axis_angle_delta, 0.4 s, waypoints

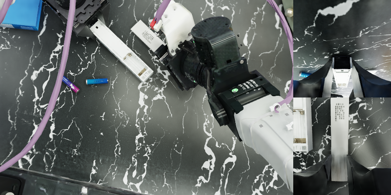R 325 -24 20, 36 59 -72, 85 -53 -1, 27. L 359 143 15, -5 -11 -99, 85 -53 1, 28. Camera 143 -9 767, 13 3 -99, 22 -98 0

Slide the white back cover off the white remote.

right position: 0.4 0.3 0.3; rotation: 0.36 -0.92 0.11 0.6; gripper: 3.9
left position: -0.5 0.7 -1.7; rotation: 0.85 0.53 -0.04 3.0; gripper: 2.4
